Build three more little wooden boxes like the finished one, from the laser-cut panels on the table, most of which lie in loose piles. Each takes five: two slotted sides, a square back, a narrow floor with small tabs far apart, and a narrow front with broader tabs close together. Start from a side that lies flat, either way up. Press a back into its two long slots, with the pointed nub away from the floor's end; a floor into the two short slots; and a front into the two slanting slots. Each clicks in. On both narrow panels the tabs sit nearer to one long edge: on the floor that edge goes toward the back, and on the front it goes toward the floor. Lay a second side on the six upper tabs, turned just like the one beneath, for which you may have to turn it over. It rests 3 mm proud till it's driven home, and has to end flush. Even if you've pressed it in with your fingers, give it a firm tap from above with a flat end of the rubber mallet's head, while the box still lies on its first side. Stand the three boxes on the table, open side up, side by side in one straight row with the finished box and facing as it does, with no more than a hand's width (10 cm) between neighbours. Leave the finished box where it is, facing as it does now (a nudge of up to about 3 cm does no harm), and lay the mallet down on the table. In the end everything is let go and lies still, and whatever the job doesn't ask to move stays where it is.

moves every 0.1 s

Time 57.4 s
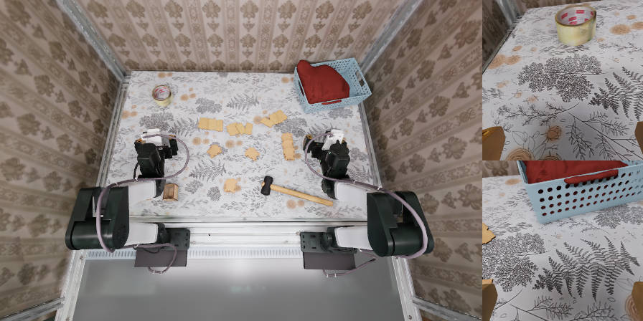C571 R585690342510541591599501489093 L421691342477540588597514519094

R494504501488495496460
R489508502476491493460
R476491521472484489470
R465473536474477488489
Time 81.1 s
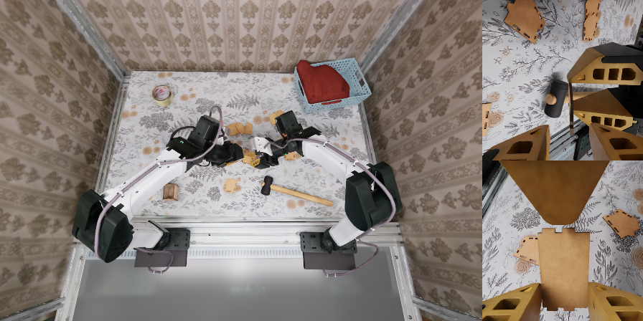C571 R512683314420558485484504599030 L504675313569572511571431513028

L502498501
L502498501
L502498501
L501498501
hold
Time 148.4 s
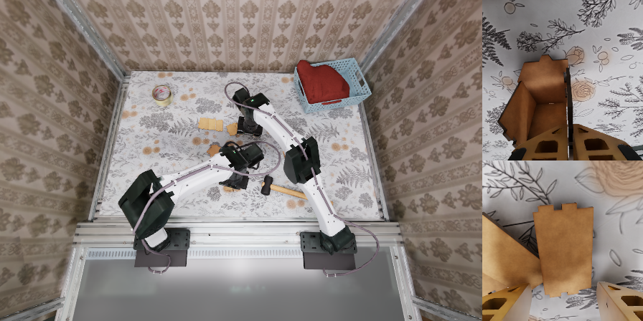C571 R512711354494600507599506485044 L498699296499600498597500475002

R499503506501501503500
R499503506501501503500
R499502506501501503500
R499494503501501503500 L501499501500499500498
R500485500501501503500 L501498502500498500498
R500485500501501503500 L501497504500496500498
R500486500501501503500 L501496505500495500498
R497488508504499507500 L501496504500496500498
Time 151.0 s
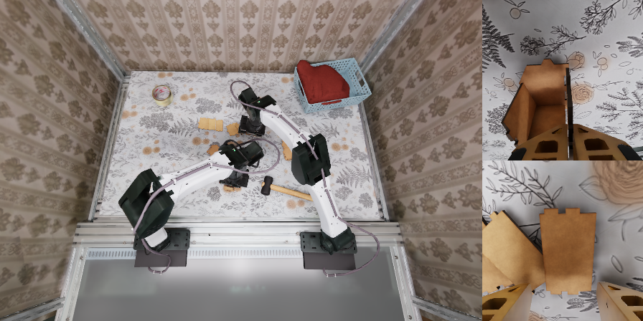C571 R512710355483598510598518488044 L498698297500600498598500479002

R505505504502500501500
R505505504
R505505504
R505505504
R505505504
R505505504
R505505504
R505505504
R505505504
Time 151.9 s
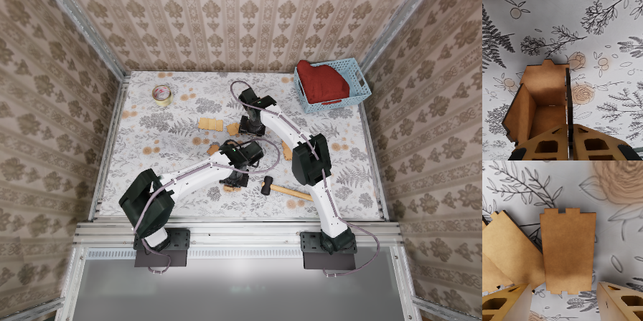C571 R512710355483598510598518488044 L498698297500600498598500479002

R505505504501500500477 L500501500
R505505504501500500477 L500502500
R504504504501499500488 L500503500
R503504503 L500504500
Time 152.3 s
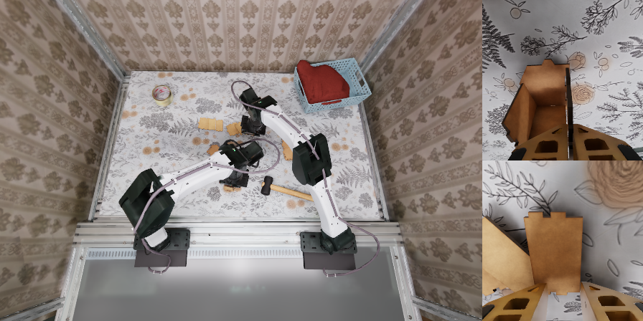C571 R513710355483598510598518488021 L498698297500600498598500479002

R503503502 L500505500
R502503502 L500505500
R502503502 L500505500
R502503502 L500505500
R503503502 L500505500
R503503502 L500506500
R502503502 L500506500
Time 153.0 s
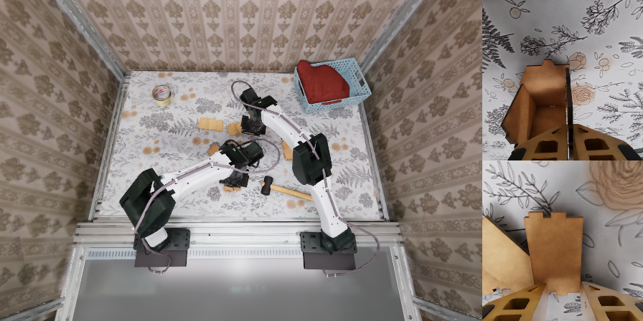C571 R513710355483598510598519489021 L498699297499600498598500479002

R502503502 L500506500
R503503502 L500505500
R503503502 L500503500
R502503502 L499503500
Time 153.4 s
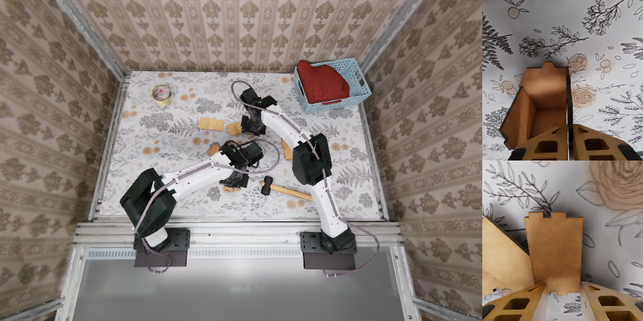C571 R513710355483598510598519489021 L498700297500600498598500479002

R502503502 L499504500
R503503502 L499503500
R502503502 L499503499
R502503502 L499503499
R503503502 L498503499
R503503502 L499503499
R502503502 L498503499
R502503502 L499503499
R502503502 L499503499
R503503502 L497506498498501503498
R502503502 L496510496497503505498
R503503502 L493517493495503507498
R503503502 L489524490493503509498
R502503502 L485531487492502511498
